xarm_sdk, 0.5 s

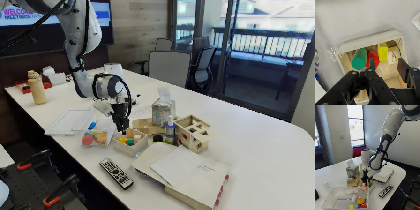R 558 71 108, 0 -4 -100, 17 98 -3, 41. Camera 41 -599 649, 69 58 -43, 64 -77 -1
arm.set_servo_cartesian([557.8, 70.5, 107.9, -178.0, 0.4, 170.2])
arm.set_gripper_position(396)

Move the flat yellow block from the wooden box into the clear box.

arm.set_servo_cartesian([557.8, 69.9, 86.9, -178.7, 0.4, 171.2])
arm.set_gripper_position(293)
